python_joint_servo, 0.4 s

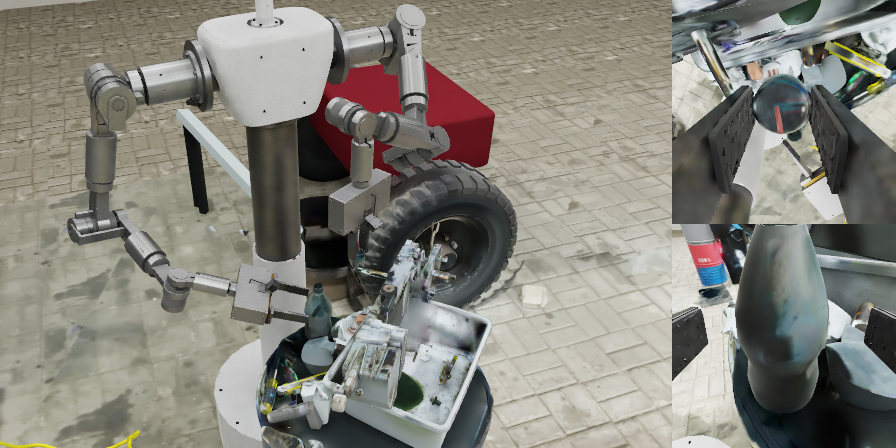R joints 91 -77 -104 -83 88 50 -86, 361 -89 121, 44 85 -29, 89 -46 -1, 94. L joints -145 -112 151 -77 -43 116 -101, 469 6 331, 1 -2 -100, 37 -93 3, 31. Camera 1541 -624 1254, -73 39 -57, 47 88 0
right.servo_j([1.592, -1.343, -1.815, -1.457, 1.535, 0.875, -1.509])
right.gripper.move(0.094)
left.servo_j([-2.536, -1.958, 2.632, -1.342, -0.756, 2.017, -1.756])
left.gripper.move(0.031)

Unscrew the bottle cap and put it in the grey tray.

right.servo_j([1.785, -1.269, -1.748, -1.750, 1.002, 1.218, -0.656])
right.gripper.move(0.076)
left.servo_j([-2.565, -1.768, 2.467, -1.349, -0.717, 1.891, -1.638])
left.gripper.move(0.024)
